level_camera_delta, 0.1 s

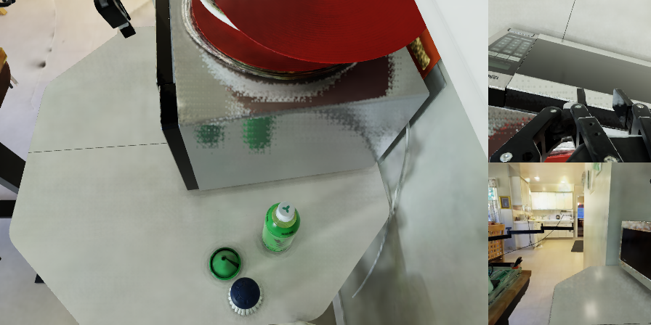R -208 392 472, 17 98 6, -38 1 92, 30. Camera 743, 0 89 45, 100 0 0

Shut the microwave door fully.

R467491499499501505541
